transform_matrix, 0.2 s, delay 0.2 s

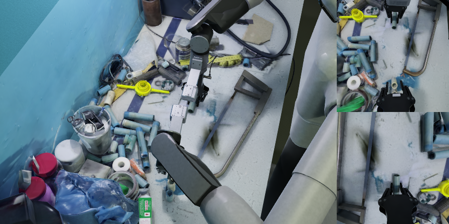R 381 -79 16, -1 17 -99, 100 2 0, 23. L 356 218 50, 3 -27 -96, -99 -14 0, 43. Camera 193 732 1090, 19 -56 -81, -95 -32 0
right matrix: -0.024 1.000 -0.008 0.381 0.985 0.025 0.168 -0.079 0.169 -0.004 -0.986 0.016; gripper: 0.023
left matrix: 0.138 -0.990 0.034 0.356 -0.952 -0.142 -0.269 0.218 0.271 0.004 -0.962 0.050; gripper: 0.043

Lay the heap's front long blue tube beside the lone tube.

right matrix: -0.018 1.000 -0.006 0.380 0.985 0.019 0.169 -0.078 0.169 -0.003 -0.986 0.026; gripper: 0.013
left matrix: 0.141 -0.989 0.036 0.362 -0.954 -0.146 -0.263 0.210 0.266 0.003 -0.964 0.080; gripper: 0.036
